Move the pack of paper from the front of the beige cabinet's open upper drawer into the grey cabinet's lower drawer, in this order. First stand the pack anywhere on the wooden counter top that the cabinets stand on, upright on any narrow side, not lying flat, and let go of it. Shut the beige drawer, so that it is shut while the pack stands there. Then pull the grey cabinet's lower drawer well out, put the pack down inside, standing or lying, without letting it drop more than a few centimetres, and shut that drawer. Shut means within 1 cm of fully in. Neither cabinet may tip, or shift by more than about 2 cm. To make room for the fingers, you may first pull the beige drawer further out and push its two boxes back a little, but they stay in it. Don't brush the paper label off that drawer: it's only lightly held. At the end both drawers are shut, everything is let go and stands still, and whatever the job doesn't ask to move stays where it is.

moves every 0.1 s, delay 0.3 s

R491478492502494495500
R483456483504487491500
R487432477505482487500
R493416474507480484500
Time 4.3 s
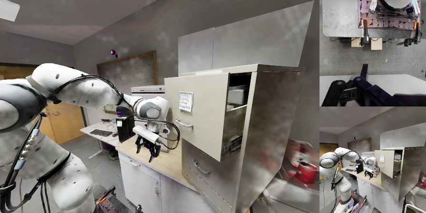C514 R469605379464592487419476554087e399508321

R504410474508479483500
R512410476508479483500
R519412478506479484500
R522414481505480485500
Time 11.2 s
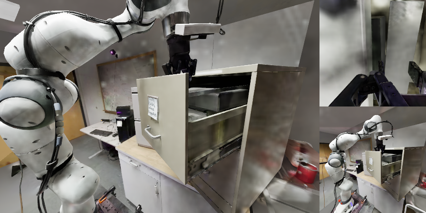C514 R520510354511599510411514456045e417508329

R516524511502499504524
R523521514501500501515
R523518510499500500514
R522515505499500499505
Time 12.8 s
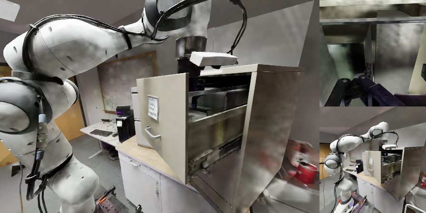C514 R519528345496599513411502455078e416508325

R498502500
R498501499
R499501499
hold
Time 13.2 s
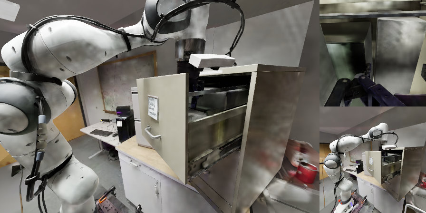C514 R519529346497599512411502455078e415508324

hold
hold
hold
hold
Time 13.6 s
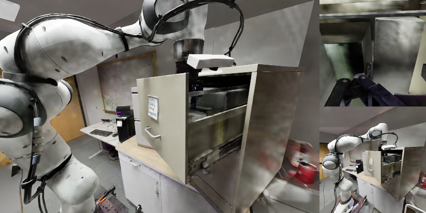C514 R518529345497599513410503456078e414509322

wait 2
R500503499
R500506499
R499511499
R499516499
R495518504
R492521510
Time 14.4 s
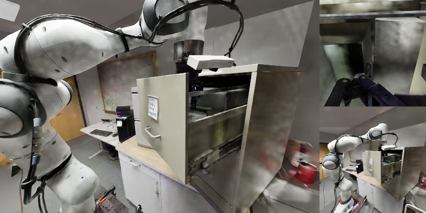C514 R519530345497599512410503456078e414509322

R488524519501500502500
R486523526
R484521530500500502495
R482520533500499502495
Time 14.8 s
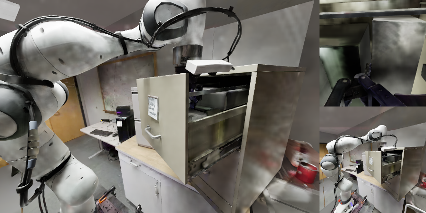C514 R518533346497599511410502456078e412509320

R485516526
R489513516
R493511512502499502460
R495511510502499502460
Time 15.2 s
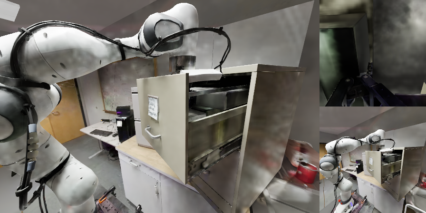C514 R515538353496599510410501457073e409509318

R495511509502498503460
R494512508501498504460
R495513509501498504460
R497513510501498504460
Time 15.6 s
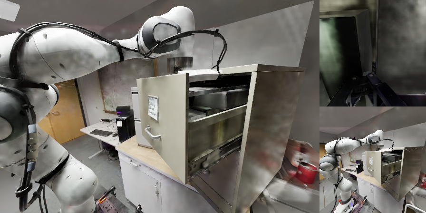C514 R515538355498599510410503457060e409509318

R496513510501498505460
R496513510501498505460
R496513510501498505490
R496513510501498505490
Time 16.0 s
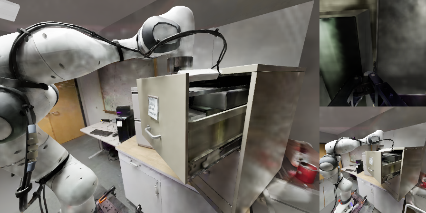C514 R515538355499599510410503457057e408509318

R496513510501498505490
R496513510501498505490
R496513510501498505490
R496513510501498505490
R495492509501497505490
R494470508501496506490
R493448507501495507490
R493427505501494506490
R493408505502495499490
R492397507503495493490
R482395511505495483490
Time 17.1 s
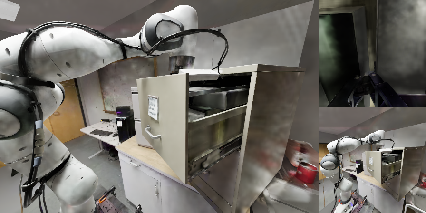C514 R513535355491599510410497456056e412509322

R472397514507496476490
R465399510511497471490
R459401502515498469490
R464401489520498468490
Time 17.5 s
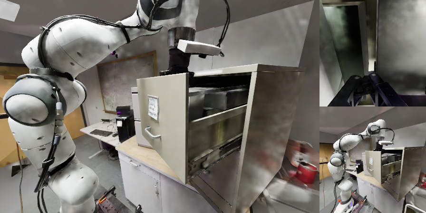C514 R511515355494599512411501454056e418508331

R471403480522498468490
R471407485522498471490
R470409493521499472490
R461419516518499477490
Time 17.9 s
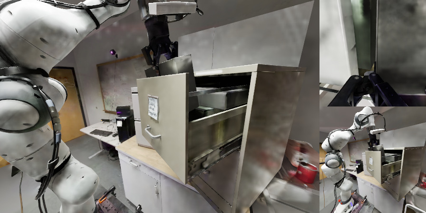C514 R502491357520596521416527453056e411508323

R454427536515499481490
R448440552513498486490
R446450561512498490490
R446459565511498493490
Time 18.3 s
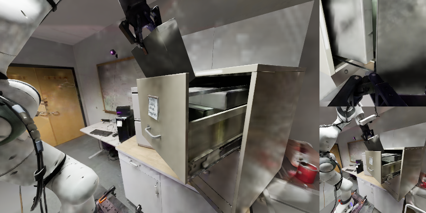C514 R491472354539585536425551458056e402510313

R446465567511497495490
R445468567512496496490
R444469567513496497490
R444471567513497497490
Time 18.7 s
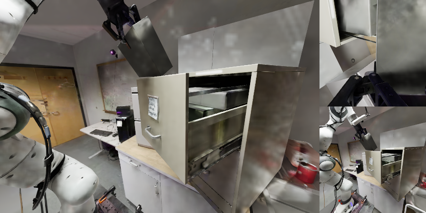C514 R474463371542581541428557460056e398510314

R444474567513498498490
R447485568512500500490
R449495569511502501490
R456511568510506503490
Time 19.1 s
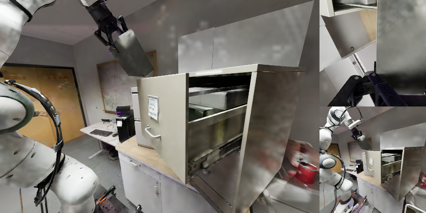C514 R455462391539580546429558460056e394510316

R461523565508509505490
R466534561507511507490
R468540557507513508490
R470543554507514508490
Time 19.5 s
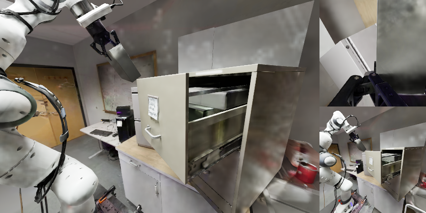C514 R438468411537580547425555464056e391510318

R470543553507515508490
R470542552507515508490
R470541553506515508490
R470539554506515509490
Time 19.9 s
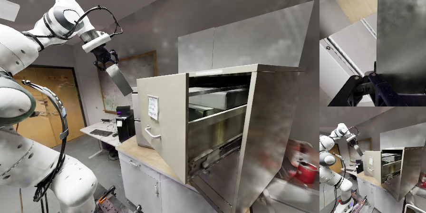C514 R427487430534585540415546474056e387511320

R471538557506515509490
R472538560506514510490
R472537561506514510490
R471536562506514511490
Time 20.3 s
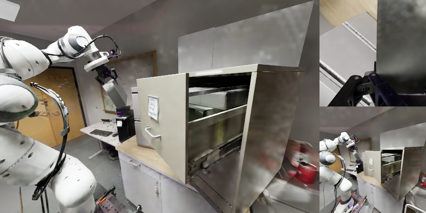C514 R415508445531589533408537487056e384510323

R470536562506515512490
R470535563505515512490
R470535563505515512490
R472535564504514511490
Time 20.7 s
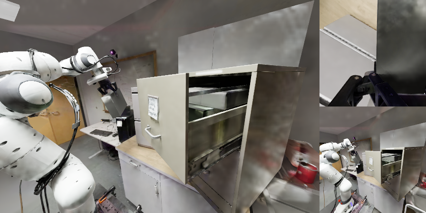C514 R405529462527592528404527501056e386509332

R474534566504514511490
R478534568504514511490
R481534571504513511490
R487535573503512511490
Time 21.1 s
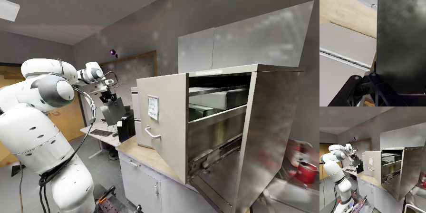C514 R394550477520595523403516516056e393508346

R490537574502511511490
R495540574501510510490
R499542574501509510490
R507542572500508508490
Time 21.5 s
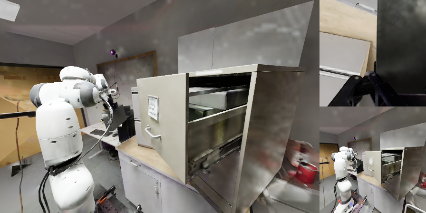C514 R388570493515597520405509528056e404511364

R513542571500507506490
R519541569500506504490
R521540568500506503490
R522540567500505502490
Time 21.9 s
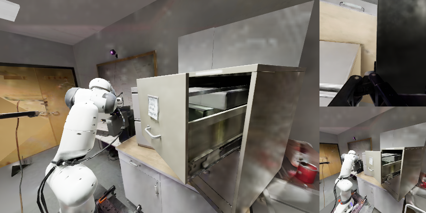C514 R388591510509598516407503536056e414522384

R522540566500505502490
R519540558500504501490
R516540550499502501490
R511537536
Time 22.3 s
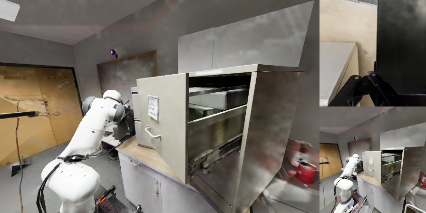C514 R394612525506599512409501541056e417538401

R507534527
R504528518
R502522516503499498490
R502510513504498498490
